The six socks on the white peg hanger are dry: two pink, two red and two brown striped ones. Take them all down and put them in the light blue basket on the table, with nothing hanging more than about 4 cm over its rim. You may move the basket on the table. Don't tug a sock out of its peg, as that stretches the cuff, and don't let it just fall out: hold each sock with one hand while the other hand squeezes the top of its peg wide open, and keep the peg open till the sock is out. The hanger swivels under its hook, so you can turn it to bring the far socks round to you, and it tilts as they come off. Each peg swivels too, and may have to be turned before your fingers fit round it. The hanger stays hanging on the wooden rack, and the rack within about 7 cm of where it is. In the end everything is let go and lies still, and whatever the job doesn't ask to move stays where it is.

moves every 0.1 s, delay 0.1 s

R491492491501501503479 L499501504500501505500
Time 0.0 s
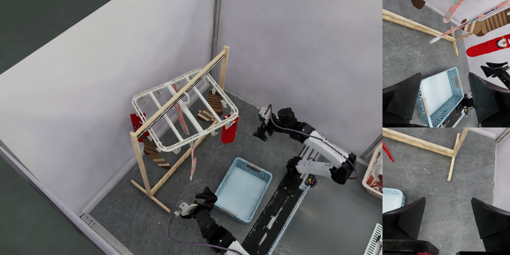C556 R580840482426546550545477587086 L510825382461519590547420537086

R481483483502502506479 L499503508500501510500
R473475475503503508485 L498504512501502515500
R479475484503505509500 L497500511502502515500
R481466491504509512489 L493495512503502518500
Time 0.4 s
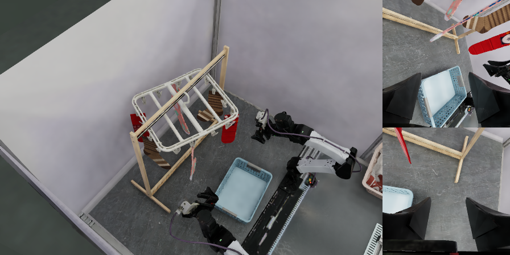C556 R574840474424546546539477589065 L512829384462519591551423538086

R478458493505511515490 L492491513504501520500
R471451487506510517493 L493492515504502522500
R475454490505508516500 L494493512503502519500
R478453492504511517500 L492492512504501519500
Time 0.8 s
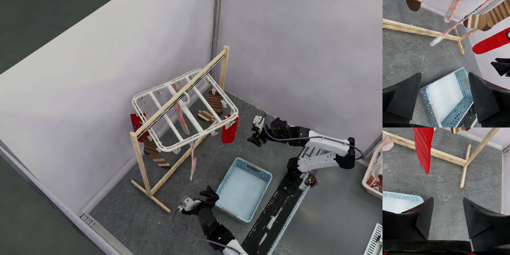C556 R568836467422541548542476587055 L511830387463515592561430537086

R480452490504512518500 L492491513504501521500
R475448482504510519500 L494493515504502522500
R480454487503508517500 L495492513504502519500
R484454488502510517500 L494490512504502520500
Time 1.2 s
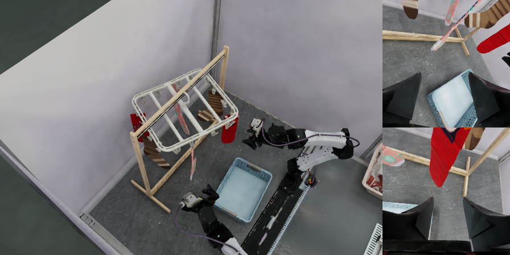C556 R561828461421532552546475585055 L510831390463510592571439535086

R487454485502510518500 L493489513505502521500
R484448475502509520500 L494491515505502522500
R488453482501508518500 L495491512504501518500
R486455486501510517500 L495490512505501519500
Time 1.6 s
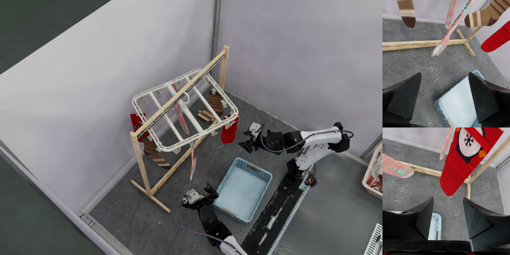C556 R555821453420523555550476583055 L510832393465505593580450533086

R485456486501510517500 L495488512505502521500
R479453479501509518500 L495490514505502523500
R484459482500507515500 L496491512504502518500
R483459486500507515500 L496489512505502519500
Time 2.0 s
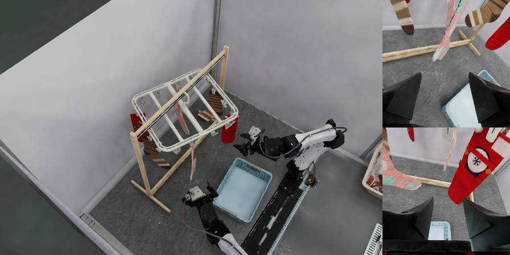C556 R549814446421514559556479580055 L509833397467500594587462531086

R481458487501507514500 L496488512506501520500
R475455481501506515500 L496490514506502522500
R479462484501505512500 L497491511505502518500
R479463485501505512500 L496488511505501519500
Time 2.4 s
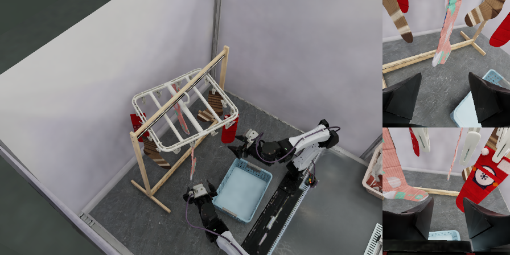C556 R541807440422506563561483577055 L509834400469496595592474528086

R478460486501505513500 L497486512506502520500
R472455481501505515500 L498489514506503522500
R478462484501503512500 L498491511505502518500
R479463483501503512500 L500489506505501514500
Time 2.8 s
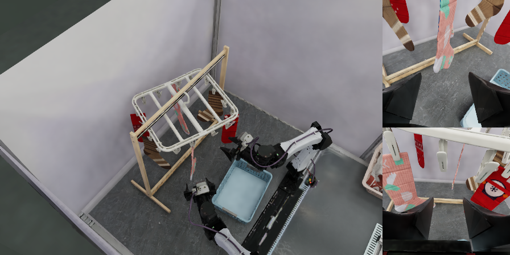C556 R532800435425498566565486574055 L508835403472491596595487527086

R479461484501503512500 L501484503505501510500
R475456481501503514500 L501484502505501507500
R479463483501502511500 L501487502504501506500
R484468485501502510500 L501488502504501505500
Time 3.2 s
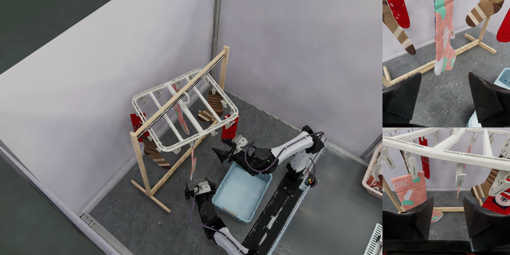C556 R524793430427490568569490572055 L507835404473489596596493526086

R489469487501502509500 L501489501503501504500
R490468488501501509500 L501493501502501502500
R491473488501501508500 L501496501
R493477490501501506500 L501497501
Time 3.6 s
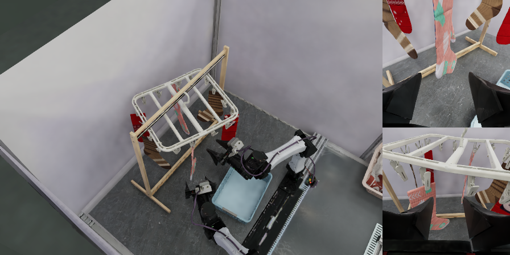C556 R519787426429485569571494571055 L507833404474485595596496526086

R495479491501500505500 L501498501
R496481492501500505500 L501498501
R497481492501500504500 L501498501
R496482492500500504500 L501498501
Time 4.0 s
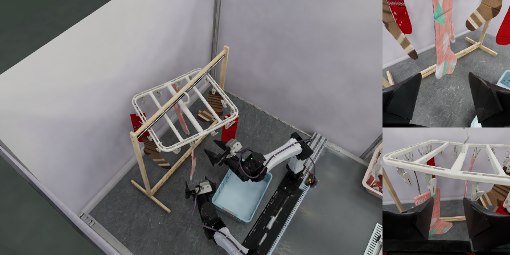C556 R516785424431482570572495570055 L507832404474485595597496526086

R495483491501499504500
R497486493501499503500
R499488494
R500489495
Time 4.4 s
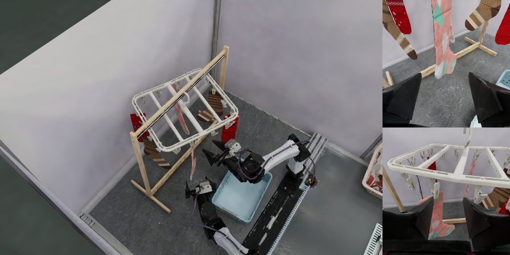C556 R515783423432480571572497569055 L508832404474485596597496525086

R501488495
R501488495
R500489495
R500490495
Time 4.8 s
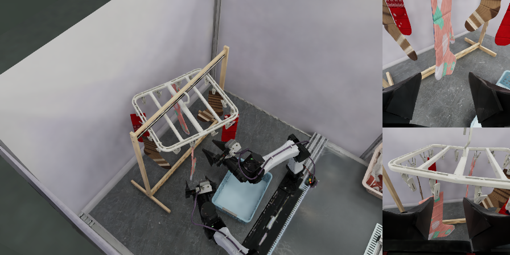C556 R515782423432480571572497569055 L508832404475484595597496525086

R499495497
R498499498
R498501498
R498500499
